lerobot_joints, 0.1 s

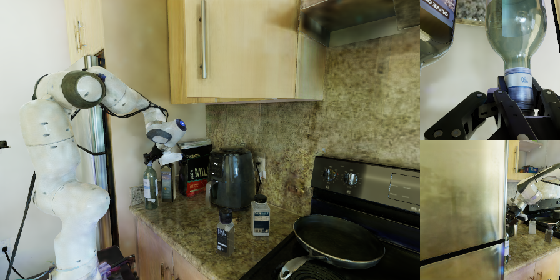R joints 29 -11 -5 -134 59 118 -113, 388 358 263, -18 74 -65, -97 -24 0, 30. Camera -38 -734 546, 61 78 -14, 78 -62 -1
{"j1.pos": 29.4, "j2.pos": -10.8, "j3.pos": -5.1, "j4.pos": -134.3, "j5.pos": 58.5, "j6.pos": 118.5, "j7.pos": -113.3, "grip.pos": 34}

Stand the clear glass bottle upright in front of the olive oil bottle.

{"j1.pos": 29.3, "j2.pos": -10.8, "j3.pos": -5.1, "j4.pos": -134.3, "j5.pos": 58.6, "j6.pos": 118.5, "j7.pos": -113.3, "grip.pos": 77}
